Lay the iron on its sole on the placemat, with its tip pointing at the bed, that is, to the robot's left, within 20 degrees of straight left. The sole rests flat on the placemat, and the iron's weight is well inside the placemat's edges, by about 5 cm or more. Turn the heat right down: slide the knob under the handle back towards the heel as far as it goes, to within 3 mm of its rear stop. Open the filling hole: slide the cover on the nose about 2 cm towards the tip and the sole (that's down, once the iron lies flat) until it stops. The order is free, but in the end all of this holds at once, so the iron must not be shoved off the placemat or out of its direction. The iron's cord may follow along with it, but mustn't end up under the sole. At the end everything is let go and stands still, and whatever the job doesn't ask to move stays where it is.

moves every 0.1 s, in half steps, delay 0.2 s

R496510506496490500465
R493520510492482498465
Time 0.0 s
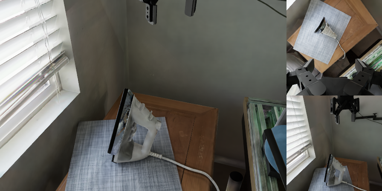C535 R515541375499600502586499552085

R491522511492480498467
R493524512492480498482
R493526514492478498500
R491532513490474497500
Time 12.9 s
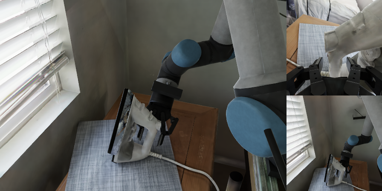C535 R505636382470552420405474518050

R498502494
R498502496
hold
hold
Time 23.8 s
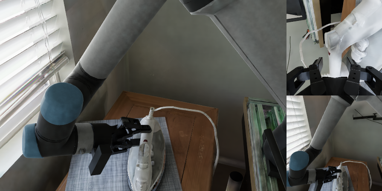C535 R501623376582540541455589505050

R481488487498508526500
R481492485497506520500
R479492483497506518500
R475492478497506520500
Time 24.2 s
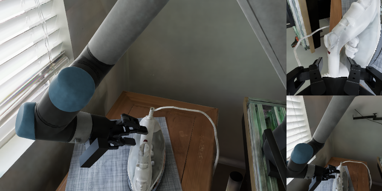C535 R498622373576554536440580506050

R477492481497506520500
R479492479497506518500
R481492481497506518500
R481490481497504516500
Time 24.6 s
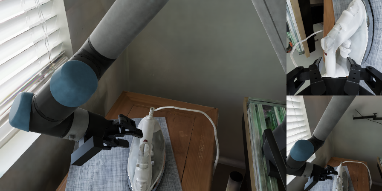C535 R493621369570563532431572507050

R483492483497504516500
R485492483497504514500
R491494489497504510500
R497466482497504514500
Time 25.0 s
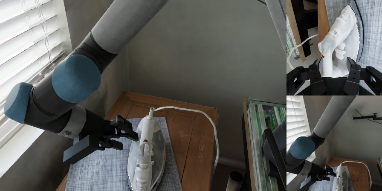C535 R490620366565570529425566508050

R502440472495506520500
R501446476495504516500
R501474490498502508500
hold
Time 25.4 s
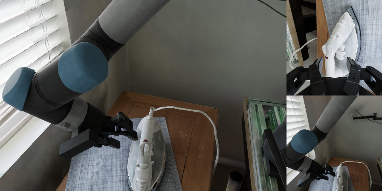C535 R490613362559577525419559508050

hold
hold
hold
hold
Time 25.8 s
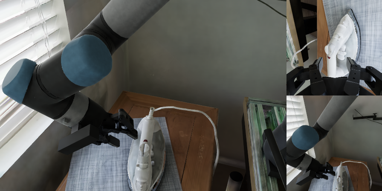C535 R490613362558577525419558508050

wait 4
R504508492496502500460
R509514483494506500460
R512520475490508501460
R514520475490508501466
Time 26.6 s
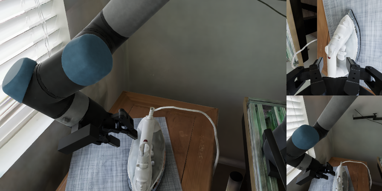C535 R491613361559578523419558508034

R514522475490506499481
R511516481494504500491
R509518481494506500500
R511520479492506502500
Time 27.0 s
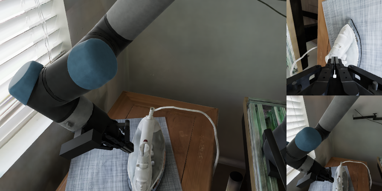C535 R493616356559579516419559508001

R512522475490508499500
R514522475490506499499
R514520475490508499499
R514522475490506501499
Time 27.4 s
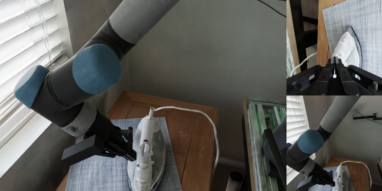C535 R495620352559580510419559508001

R509516485494506500499
R509518489496504500499
R513522489496504500499
R515528487494504500499
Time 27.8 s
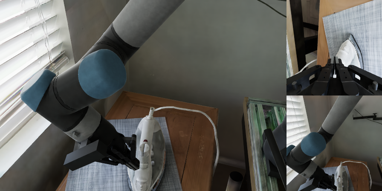C535 R496622348559581505419559509001

R515528487494504500499
R513526489494504500499
R510520493
R508518498
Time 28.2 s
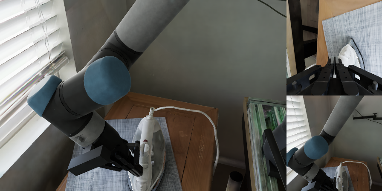C535 R499626346559581500419558509001

R508520502
R510522505
R508520504
R508518504
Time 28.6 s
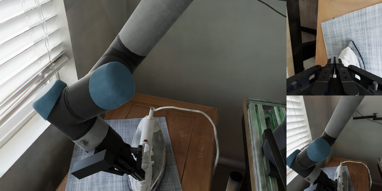C535 R500629346558581499419558509001

R508518502
R508516502
R506512502
R502512500
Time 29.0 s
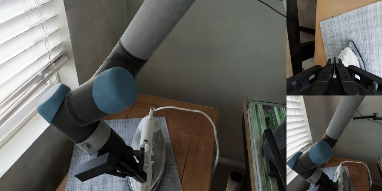C535 R501631346558581499419558509001

R502512498
R502512496
R500510496
R500510496
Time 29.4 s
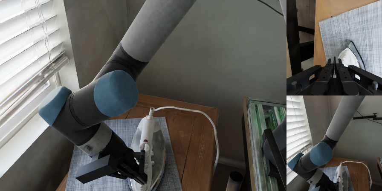C535 R501633346558581499419558509001

R500510496
R500508496
R500508496
R500508496
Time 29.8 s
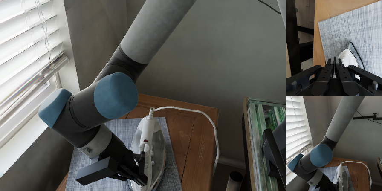C535 R501634345558581499419558508001

R500508494
R500508494
R500508496
R500510496
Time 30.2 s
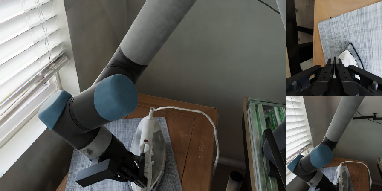C535 R501634345558581499419558508001

R500510496
R500510496
R500508496
R500508498
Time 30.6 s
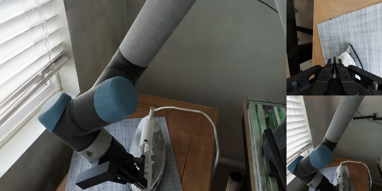C535 R501635344558581499419558508001

R500506498
R500504500
hold
R500504500
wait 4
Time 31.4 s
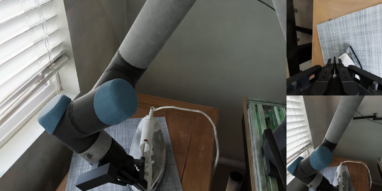C535 R501636343559581499419559508001

R500502498
R500504498
R498504498
R498504498
R498504498
R500504496
R500504496
R500502496
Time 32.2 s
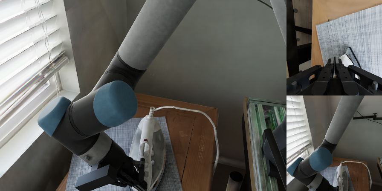C535 R501637343559581499419559508001

R500504498
R500504498
R500504496
R500504496
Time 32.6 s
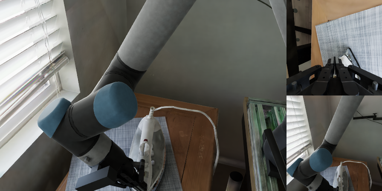C535 R501637343559581499419559509001

R500504496
R498504498
R498502498
R500504496
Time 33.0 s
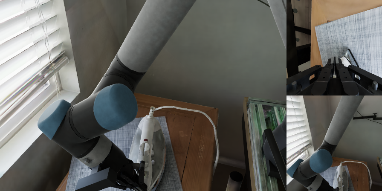C535 R501638342559581499419559509001

R500500500
hold
R500498500
hold
R484484507
R465470512
R461470520
R469482522
R476492527498502500499
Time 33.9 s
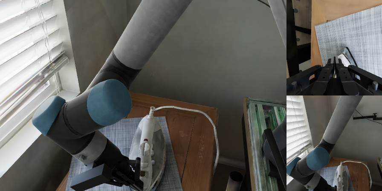C535 R497635344559581499420559508001

R476494527
R478494527
R478494527
R480494525
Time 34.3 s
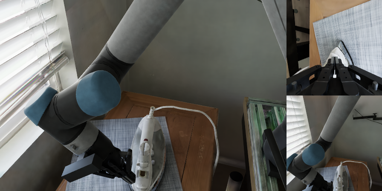C535 R493633348559581498420559509001

R488498529496502500499
R498498532
R504500534496504498499
R504498532496502498499
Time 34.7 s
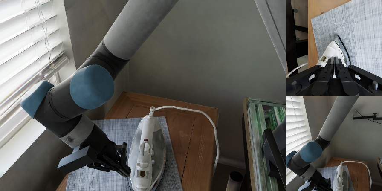C535 R490633353559581497420559508001

R504500532
R502500530496502498499
R502500526
R503498524
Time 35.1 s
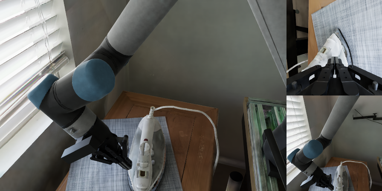C535 R491633359560580495421560508001

R503498522498502498499
R507502518
R507504514496502498499
R509506511
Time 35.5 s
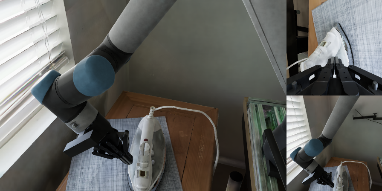C535 R491633362561579493422562509001

R509506511496502496499
R510506509
R508504508
R506504508
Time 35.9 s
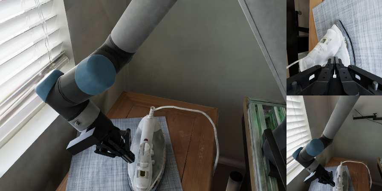C535 R493634364562578491423563509001

R508504508498500498499
R508504508
R508502506
R506502506498502498499
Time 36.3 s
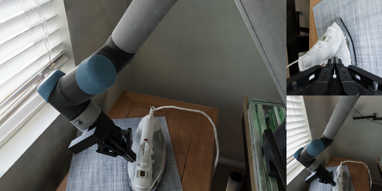C535 R494635365563577491423564508001

R506502504
R506502504
R504502504
R506504506
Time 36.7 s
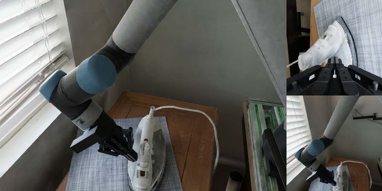C535 R494635366564577490424564508001

R506504506
R506502504498500498499
R506502504
R506502504
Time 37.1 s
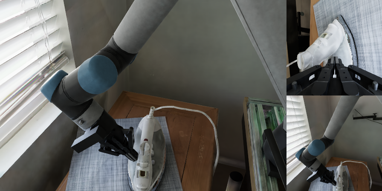C535 R495636367564576490424564508001

R506504506498502498499
R504502504
R504502502
hold
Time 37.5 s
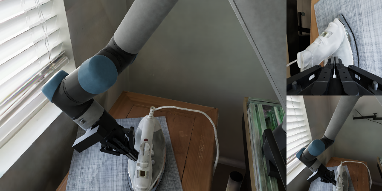C535 R495636367565575488425566508001

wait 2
R502500502
R504500502
R504502502
R504502502
R504502502
R504502502
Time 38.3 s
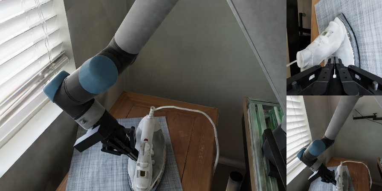C535 R496636368565575488425566508001

R504502502
hold
R504502500
R502502500
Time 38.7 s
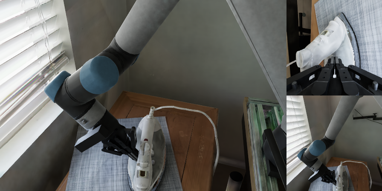C535 R497637368565575488425566508001

R504504500
R502504500
R504504500
hold
R504502500
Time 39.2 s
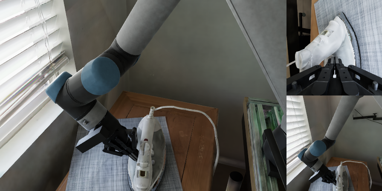C535 R497637368565575488425566508001

R502502500
R502504500
R500500500
hold
R500498500
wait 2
R499498510
R499500518
R498500526
R498500526
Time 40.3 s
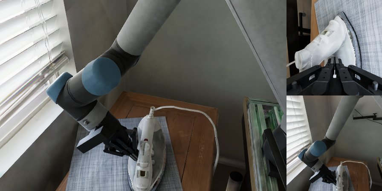C535 R498637369565575488425566508001

R500500526
R500500526
R500500526
R500500526
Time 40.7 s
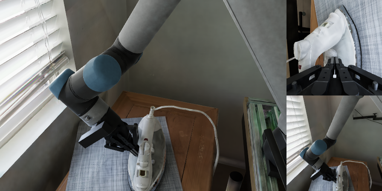C535 R498637373565575488425566508001

R501500516
R500500508
R488490501
R478478501
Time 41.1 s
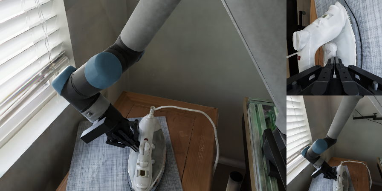C535 R498637376565575488425566508001

R472462496506494506499
R472452494511490513499
R477432489517488519499
R481418487519488519499
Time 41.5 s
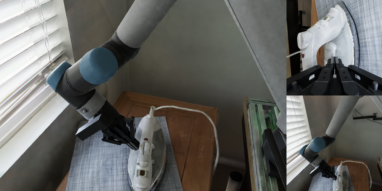C535 R494632376563577492423563508001

R489412483519488517499
R491416483519486513499
R495446488514492507499
R496474492506496502499
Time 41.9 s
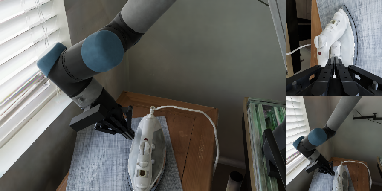C535 R492618373555584505416554508001

R500496498
hold
hold
hold
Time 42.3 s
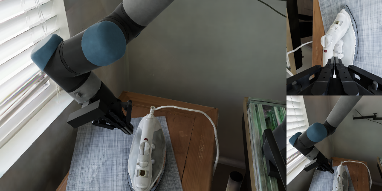C535 R491615373554584508416553508001

R494480494504498502540
R489462487508496502540
R485446483512494505540
R483442483512494503540
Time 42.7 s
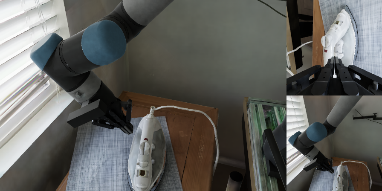C535 R491612372553584511415552508015

R485444485510494505540
R485450485510494503540
R490470491506496502535
R494486496504498500523
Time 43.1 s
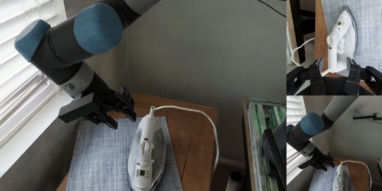C535 R488603369551584518414550508062

R498496500500500502511
hold
hold
hold
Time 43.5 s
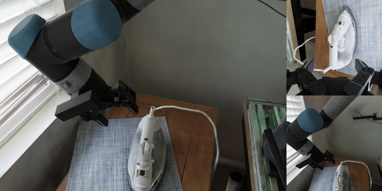C535 R488601368550584520414550508085

hold
hold
hold
hold
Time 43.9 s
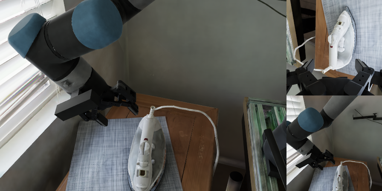C535 R488601368550584520414550508085

hold
hold
hold
hold
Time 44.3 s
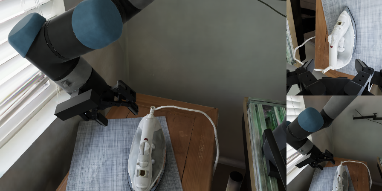C535 R488601368550584520413549508085

hold
hold
hold
hold
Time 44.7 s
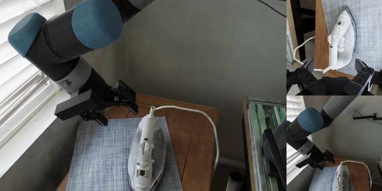C535 R488601368550584520413549508085

done
